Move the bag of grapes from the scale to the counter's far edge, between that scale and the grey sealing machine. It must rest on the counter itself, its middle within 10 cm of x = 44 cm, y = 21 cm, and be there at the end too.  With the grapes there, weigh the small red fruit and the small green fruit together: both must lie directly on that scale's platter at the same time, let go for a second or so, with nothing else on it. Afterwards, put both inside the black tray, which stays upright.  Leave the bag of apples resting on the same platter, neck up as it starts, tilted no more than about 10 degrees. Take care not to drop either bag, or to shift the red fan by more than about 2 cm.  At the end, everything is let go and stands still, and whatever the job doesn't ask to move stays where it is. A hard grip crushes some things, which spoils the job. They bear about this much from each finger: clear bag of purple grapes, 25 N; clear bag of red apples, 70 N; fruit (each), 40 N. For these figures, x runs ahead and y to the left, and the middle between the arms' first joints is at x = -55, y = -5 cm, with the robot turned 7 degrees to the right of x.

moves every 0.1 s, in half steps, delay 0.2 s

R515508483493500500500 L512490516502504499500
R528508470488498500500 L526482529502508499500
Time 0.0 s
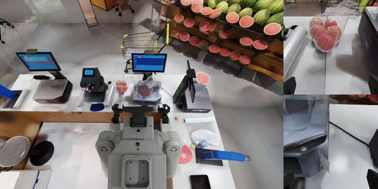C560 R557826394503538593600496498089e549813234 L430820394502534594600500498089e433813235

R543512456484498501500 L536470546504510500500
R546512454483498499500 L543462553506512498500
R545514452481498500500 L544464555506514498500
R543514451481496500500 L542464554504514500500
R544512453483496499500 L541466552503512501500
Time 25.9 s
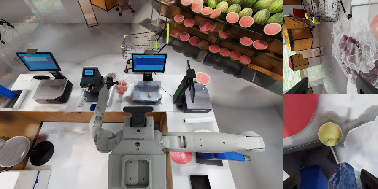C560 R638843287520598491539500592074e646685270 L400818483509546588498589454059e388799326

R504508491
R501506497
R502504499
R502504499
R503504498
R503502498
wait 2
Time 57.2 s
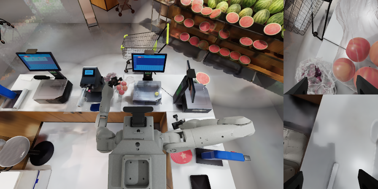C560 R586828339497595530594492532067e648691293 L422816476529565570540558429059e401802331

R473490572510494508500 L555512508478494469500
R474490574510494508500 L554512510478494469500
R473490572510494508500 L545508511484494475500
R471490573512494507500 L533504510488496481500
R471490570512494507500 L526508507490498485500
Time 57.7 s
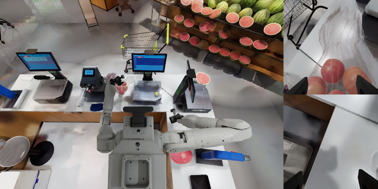C560 R580826357490593536593495537067e650702291 L435819477544568559557530423059e411802338

R469490570510494508500 L512504504495498492500
R470490569508494509500 L504500502
R469490570510494508500
R469490570510494508500
R464486573510494508500
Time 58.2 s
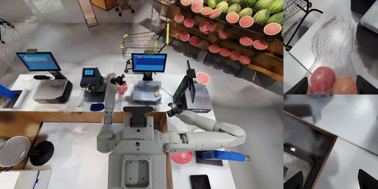C560 R573823374482589543590497543067e651721287 L439821478548567556560521423059e415801340

R463482580511494510500e475634487
R460478590514494510500e468632502
R457474596514494510500e464620518
R456474595513494509500e464604533
R456470595513492509506e464590544
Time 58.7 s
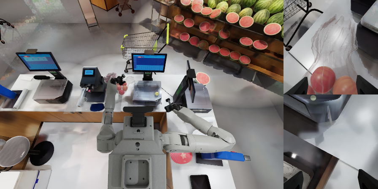C560 R566822388476585547588499548067e647746284 L439821478548567556560521423059e415801340

R455466600514492507506e462578553
R455466600514492507500e464568559
R454468596514492507505e466556562
R458468586513494506500e469542560
R466470574510496505500e475528554
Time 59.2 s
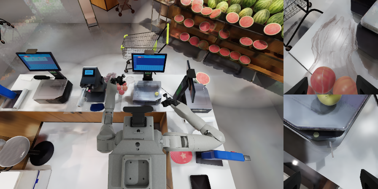C560 R558819404469581550585500553074e641762291 L439821478548567556560521423059e415801340

R474472559509496504500
R484476546508498502500
R491486523
R492492517503498501500e503486519
R492494517e505480523
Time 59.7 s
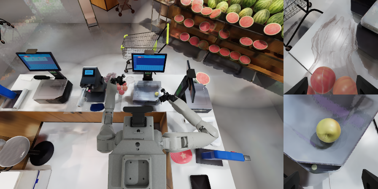C560 R551815417464576554583500555077e636768301 L439821478548567556560521423059e415801340

R497482525506500501500
R503472531508500502500
R499482524
R496490519e501488521
R493492514e503484519
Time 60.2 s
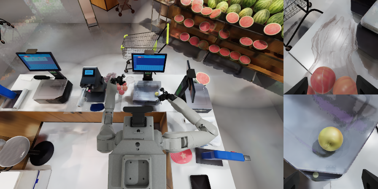C560 R549815420463575554582500557077e635767304 L439821478548567556560521423059e415801340

R499484513
R508480516
R509488511
R504492507
R504492507
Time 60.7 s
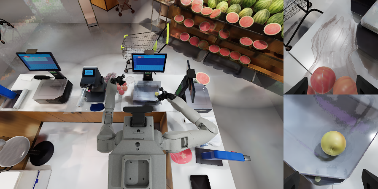C560 R547815421461575553582501558077e635766307 L439821478548567556560521423059e415801340

R503494505
R504496502
hold
hold
hold
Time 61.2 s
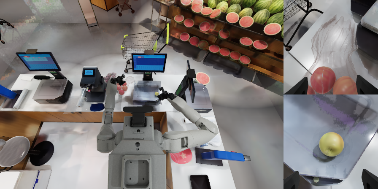C560 R548814421462575554582501557077e636765307 L439821478548567556560521423059e416801340

hold
R494510506 L507516507
R490518514 L515532516
R483526522 L524550523499502498500
R472534523 L531558526
R471534526e479516530 L531558530499502498500
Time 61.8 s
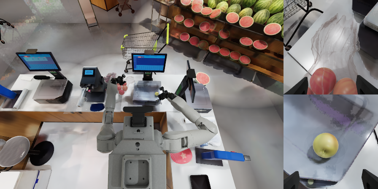C560 R549816424463575555582499557077e635766308 L440824480548567556561520423059e417800342

R471532526e482510531 L532554532
R479522530 L532548532499500498500
R482514531 L530540528
R486512516 L520524520
R484514505499498503496 L516518518
